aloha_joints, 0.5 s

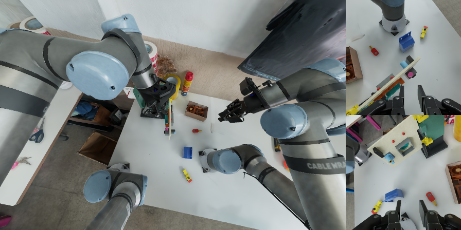R joints -87 -49 -121 -100 123 -48, 203 -281 327, -3 55 -84, 76 -53 -37, 33. L joints -108 -77 -99 -108 71 121, 246 -4 337, -32 -24 -92, -67 74 5, 25. Camera 69 6 762, 37 -13 -92, -15 -99 7
[-1.883, -1.339, -1.729, -1.893, 1.244, 2.120, 0.29, -1.526, -0.849, -2.117, -1.754, 2.152, -0.840, 0.37]

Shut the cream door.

[-2.094, -1.370, -1.734, -1.808, 1.415, 1.649, 0.30, -1.526, -0.849, -2.117, -1.754, 2.152, -0.840, 0.38]
